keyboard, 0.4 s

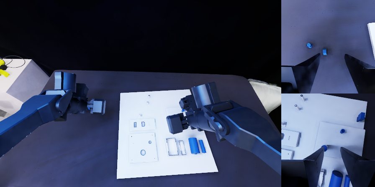R 177 469 182, -10 91 40, 97 0 23, 35. L -241 485 253, 0 89 46, 100 3 -6, 52. Camera 548, -1 84 55, 100 1 0

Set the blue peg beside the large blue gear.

R> a11 s2 q2 x1 L> x1
